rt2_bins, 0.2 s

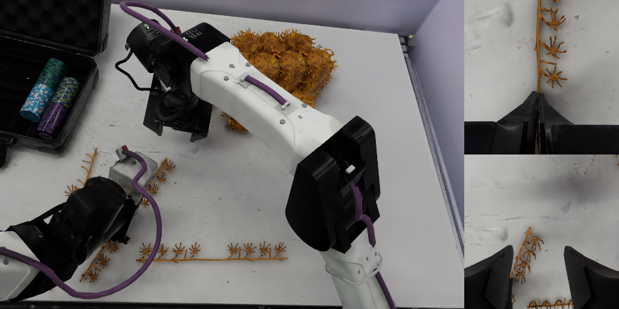R 389 1 90, 33 -2 -94, -16 -99 -4, 55. L 266 84 19, 69 -37 -62, -50 -87 -4, 3. Camera 3 1 717, 47 -14 -87, -5 -99 13

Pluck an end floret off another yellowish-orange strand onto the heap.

0 125 131 114 126 131 125 101 128 128 126 128 128 129 255
